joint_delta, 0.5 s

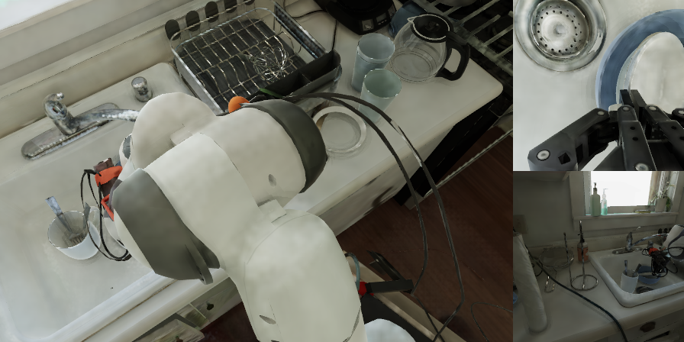R joints -21 33 9 -130 -2 179 105, 581 -107 -94, 28 1 -96, 86 -44 25, 3. Camera 106 34 816, 28 -36 -89, -78 -63 0

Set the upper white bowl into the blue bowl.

R495512504499483519510513
